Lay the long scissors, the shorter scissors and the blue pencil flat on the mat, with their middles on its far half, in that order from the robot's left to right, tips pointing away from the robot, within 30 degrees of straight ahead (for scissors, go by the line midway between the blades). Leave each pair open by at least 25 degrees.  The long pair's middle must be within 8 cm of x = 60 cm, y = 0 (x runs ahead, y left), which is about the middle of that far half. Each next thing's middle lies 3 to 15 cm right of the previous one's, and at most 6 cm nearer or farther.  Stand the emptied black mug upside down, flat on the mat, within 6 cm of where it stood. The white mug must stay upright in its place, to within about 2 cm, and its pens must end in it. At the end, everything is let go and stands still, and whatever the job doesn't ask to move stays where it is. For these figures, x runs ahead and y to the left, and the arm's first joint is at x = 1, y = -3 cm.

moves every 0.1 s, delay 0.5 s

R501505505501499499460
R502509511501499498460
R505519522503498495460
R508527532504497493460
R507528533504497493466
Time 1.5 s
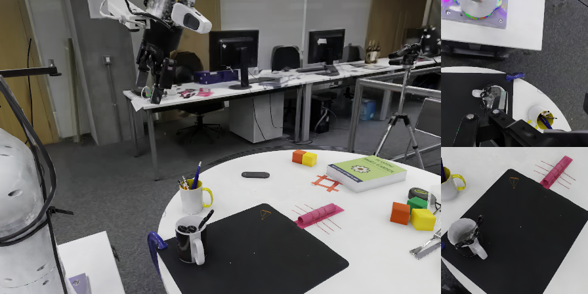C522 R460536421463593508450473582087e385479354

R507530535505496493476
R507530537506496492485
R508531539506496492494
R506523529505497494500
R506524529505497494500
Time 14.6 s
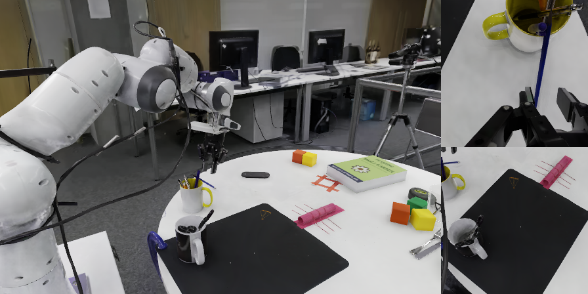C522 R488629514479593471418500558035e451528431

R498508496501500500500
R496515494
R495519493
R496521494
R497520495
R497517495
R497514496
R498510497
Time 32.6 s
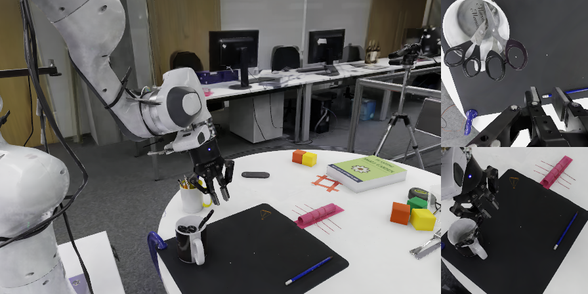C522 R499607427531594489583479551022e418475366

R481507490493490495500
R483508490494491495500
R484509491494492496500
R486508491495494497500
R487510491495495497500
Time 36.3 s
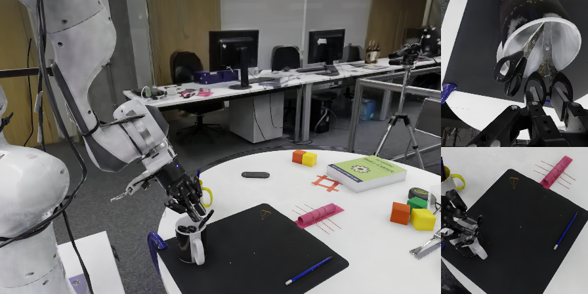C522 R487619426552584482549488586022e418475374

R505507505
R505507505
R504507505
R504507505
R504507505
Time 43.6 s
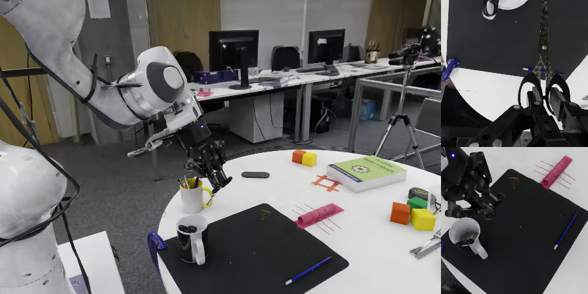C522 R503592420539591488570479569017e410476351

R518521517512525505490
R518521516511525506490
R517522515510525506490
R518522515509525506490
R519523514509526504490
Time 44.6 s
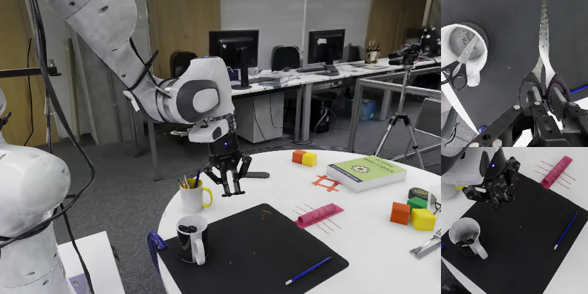C522 R509604430514599499598486514017e422476372

R521534512507528494490
R521534512508528495490
R520534512508528495490
R521534510508528496490
R521535508508528496490
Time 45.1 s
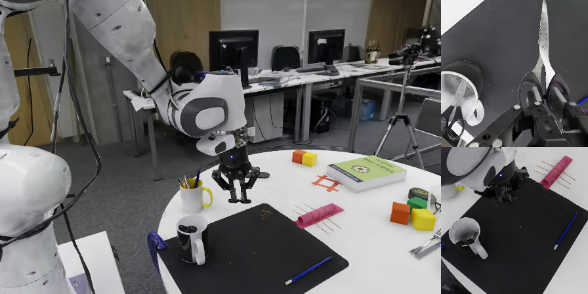C522 R515614434513599505597488481017e427479386

R521535507509528496490
R521535507509528497490
R521535506510528497490
R520535506510527498490
R519535504509526498490
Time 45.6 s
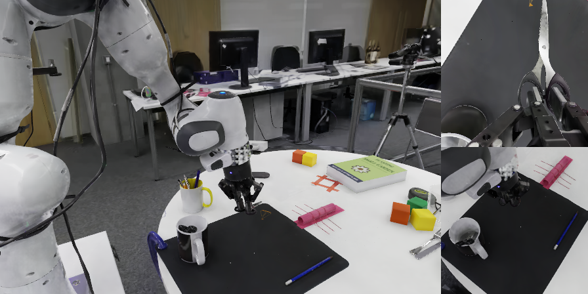C522 R519626440519597512584490447017e433485400

R516526501506518498490
R514524499504513498490
R512521498503509498490
R511520498502507498490
R510517496501506497490
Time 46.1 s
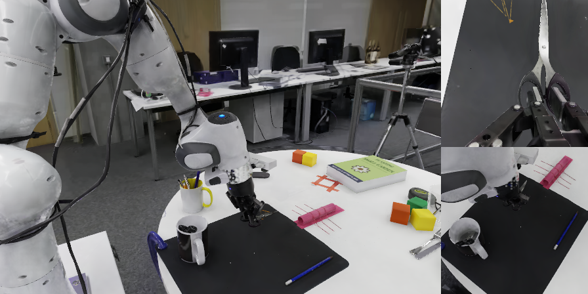C522 R523638444524596517563498422017e442493407

R509515496501504497490
R508513496500503497490
R507512495500503498490
R507512495500502498490
R507512495499502498490
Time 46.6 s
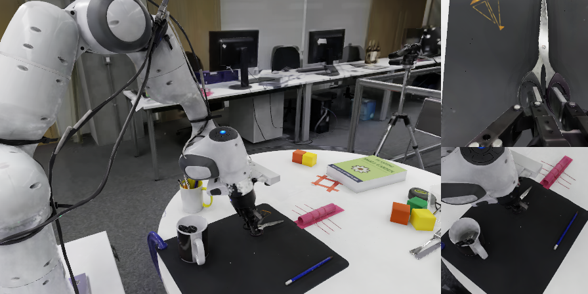C522 R524646445525595518556501417017e449498408

R507512495
R507511495499502498490
R507509495499503498490
R506507495500503498490
R506507495
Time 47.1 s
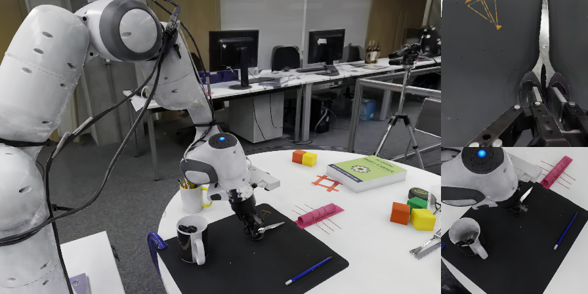C522 R525648445526595518555501417017e453500407

R506506494
R506506494
R506507494
R506507494
R506506494
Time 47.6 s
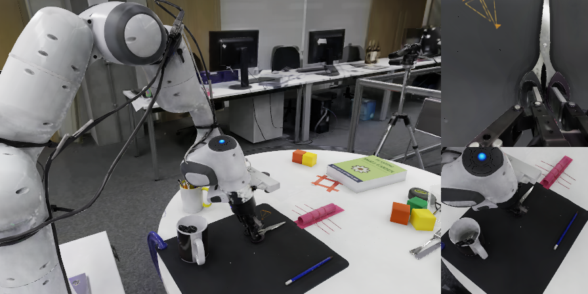C522 R525650445527595518555501416017e455501407

R506506494
R506506494
R506506494
R506506494
R506506494
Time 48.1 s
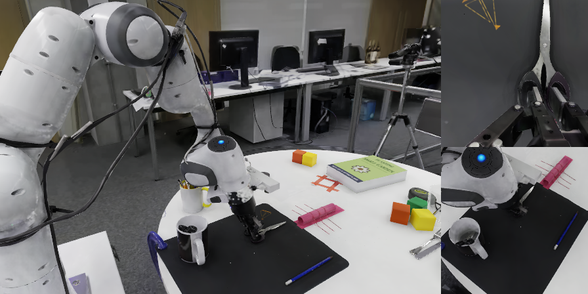C522 R525650445527594519554501416016e456502406

R506506494
R506506494
R504505496499501499540
R503503498499501499540
R503505498499501499540
R503504497499501499540
R502505496499501499537
R502507495499501499528
R501508495499501499519
R502508494499501499510
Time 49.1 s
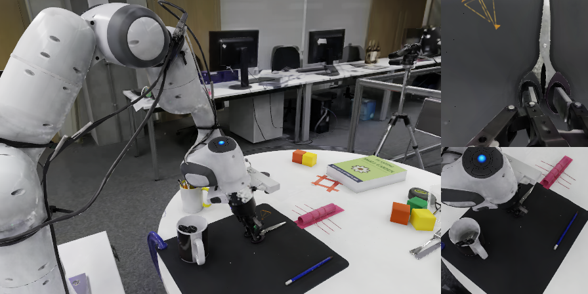C522 R525650445527595519554501416036e456502406

R502507492
R502506492
R502506493e504504501
R502506493e503504502
R502506493
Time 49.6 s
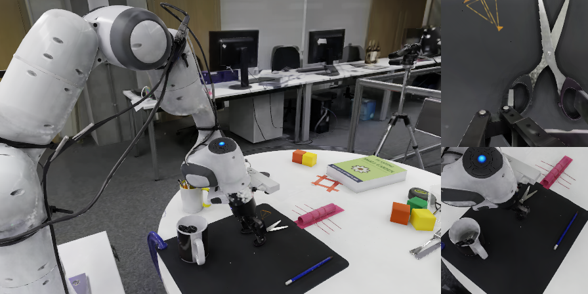C522 R525651446527594519555501416073e457503406

R502506493
R502506493
R502506493
R502506493
R502506493
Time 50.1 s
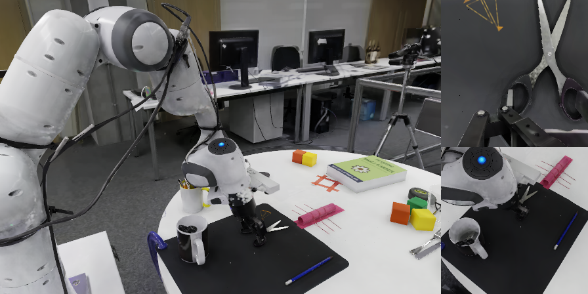C522 R525651446527594519555501416073e457503406

R502506493
R502506493
R502506493
R502506493
R502506493
R501505493
R501504494
R500501496e493500509
R500497497e488497512
R498491498
R496484500498500501500
R487477507497499502500
R479470513494497503500e443477523
R464467520491494504500
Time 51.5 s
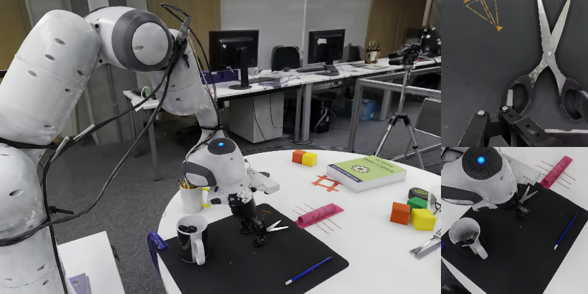C522 R525651446528594518554500416073e456503408

R452467522488492505500
R452472516489493505500
R450473511488493506500
R450473505487493507500e436484505
R456474500488494507500e443487502
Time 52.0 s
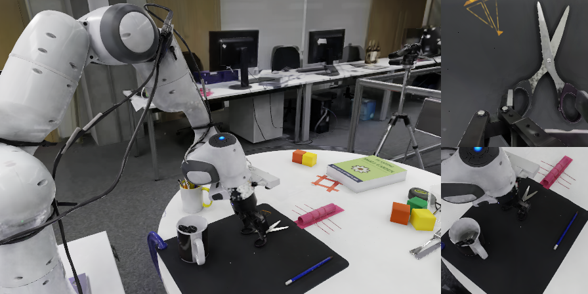C522 R525648449528595512559493419073e444502417

R451470499486493508500
R446469497484491508500
R443467489481490509500
R440465483481489510500e448483481
R440464473481489512500e452482476
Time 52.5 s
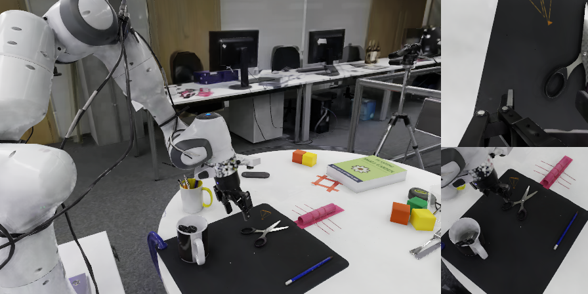C522 R511639458523597500570483430073e422499424

R442464466482489513500
R451469457482488513500
R458474451483489513500e474486475
R466482455487491512500e480489481
R472486451487492513500
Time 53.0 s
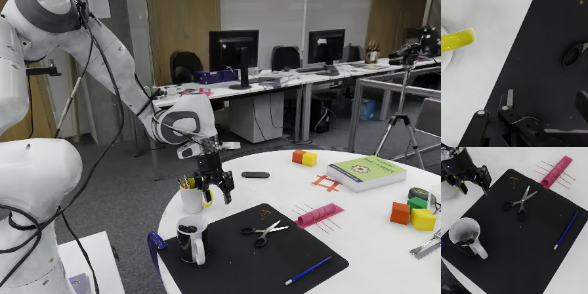C522 R492626458516596479583475450073e401495422

R478490448487492512500
R481492449487492512500
R485495453489493511500e498494491
R486498459490495511500e500495493
R488499463491496509500
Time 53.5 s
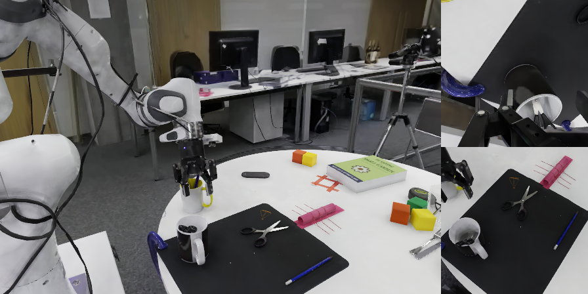C522 R482617448510593465591477466073e391493417

R489499467492497508500
R490499470493498507500
R490499474494499507500
R491499476495499507500
R492500476495499506500
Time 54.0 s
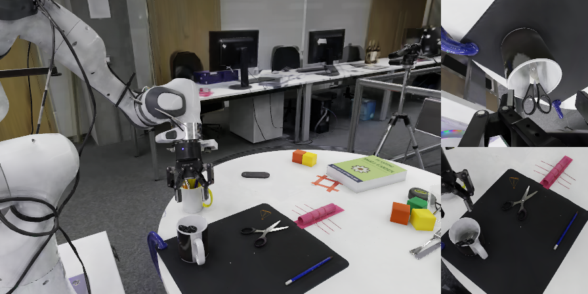C522 R480615434506588453596483479073e388492416

R492500476496499506500
R492500476496500506500
R491500480496501506500
R491500483497501505500
R491500486498502505500
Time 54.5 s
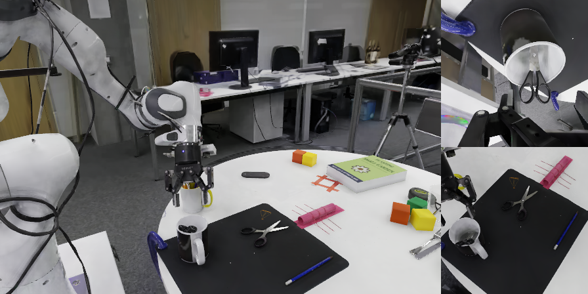C522 R480615430505586449597485483073e388493417

R491500487498502504500
R491500487498502504500
R491500487498502504500
R492500489499502504500
R493501494500501503500
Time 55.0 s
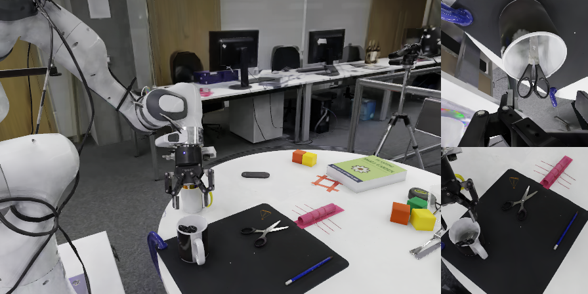C522 R480615427504585448598486485073e388493417

R494501498
R496501501
R497500502
R499500502
hold
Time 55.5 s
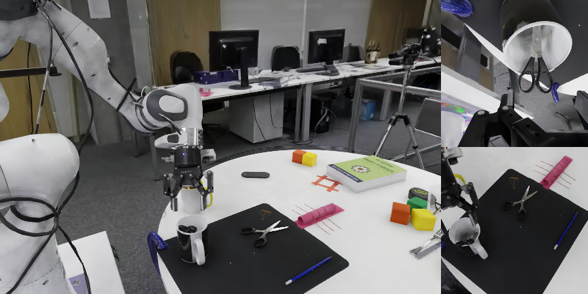C522 R478615424501584445598488485073e389492416

hold
hold
hold
R502507496499505501491
R504514493499508502491
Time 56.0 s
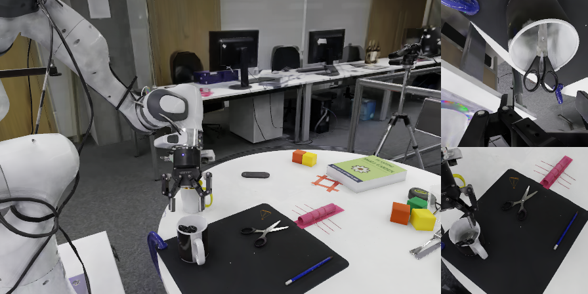C522 R477615424499585447598491484073e391491414

R504516492499510503494
R504517494500508502500
R503514498501505501500
R501513500
R501513501
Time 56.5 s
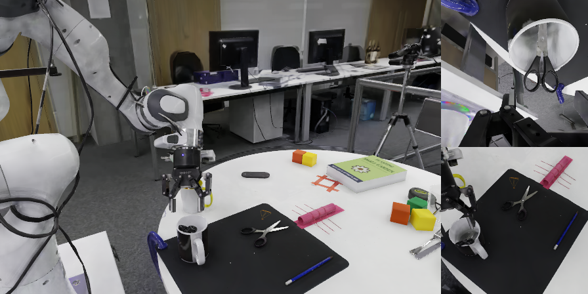C522 R477616423498584446598490482064e392491415

R502511502
R503512500
R504514498
R504516497
R504514497
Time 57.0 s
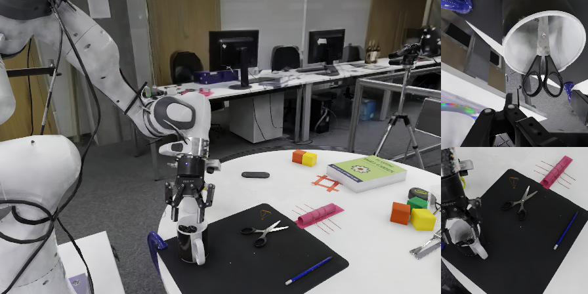C522 R477620420492583446597493475064e396492417

R505512498
R505510499
R505509500
R505509500
R505509500
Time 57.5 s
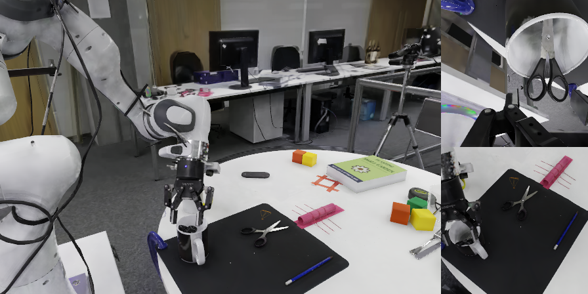C522 R477622419491583445597493475064e396492418

R505507499
R504505499
R503502499
hold
hold
hold
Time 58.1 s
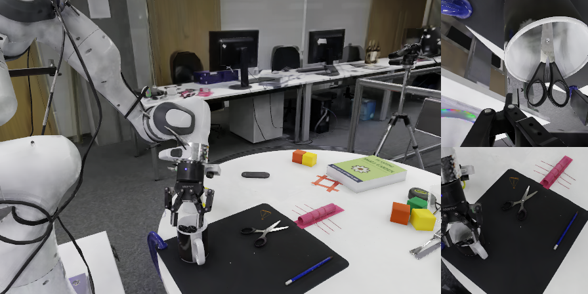C522 R477624419492584446596492474064e396493419

R499499502
R499499502
R499499502
R499499502
R499499502
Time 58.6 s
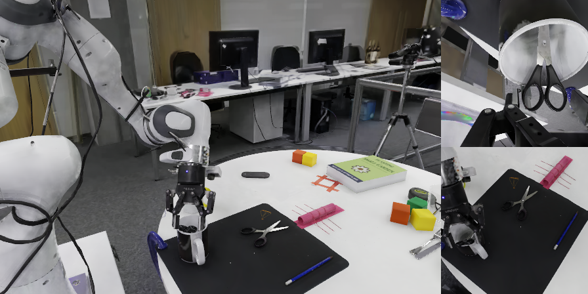C522 R478625418493584446596492475064e395494421

R499499502
R499499502
R499499502500500501460
R499499502500500501460
R499499501500500501460
R499499501500500501460
R499499500500500501460
R499499500500500501460
R498496499
R498493497
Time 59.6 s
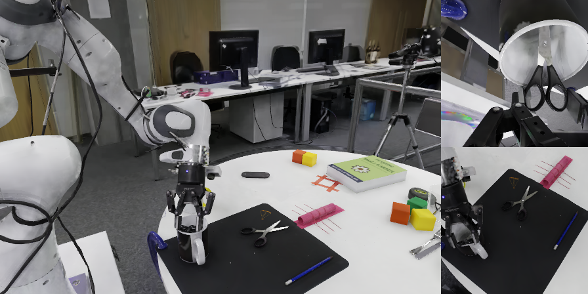C522 R478625419493584446597492475051e396494421

R497485493
R496478489
R493473485
R490472482
R488471480
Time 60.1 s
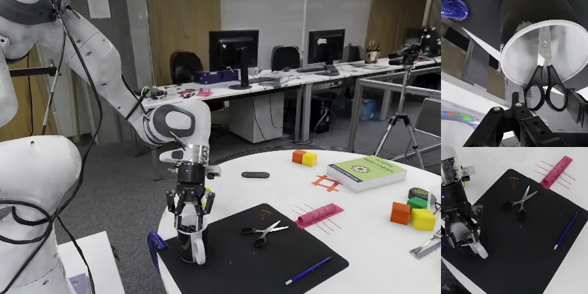C522 R478624419493584447597492475051e395493419

R488471480
R489470480
R490469480
R490465478
R491462477497499498490
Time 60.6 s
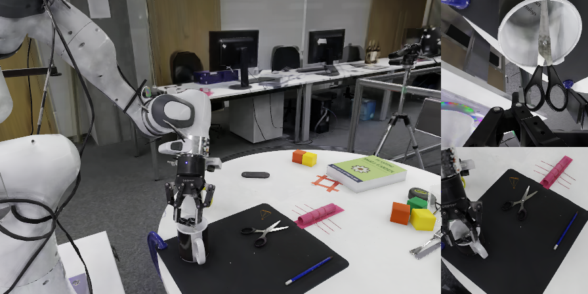C522 R477615416492585448596493474051e392490414

R493464478497499497490
R496466480497498497490
R498475485496498496490
R500482489496498496490e474511501
R501488492496498496490
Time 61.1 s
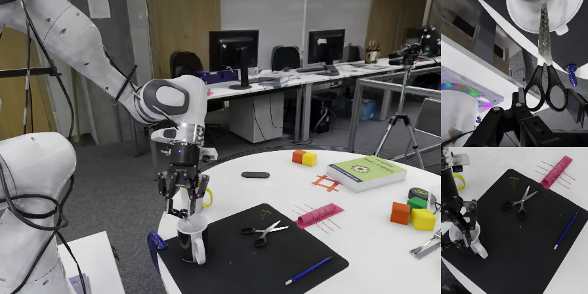C522 R474605411489585449596496473051e386487407

R501490493497499497490
R500492494497499497490
R500492495498499497490
R500493496498499497490
R500494497
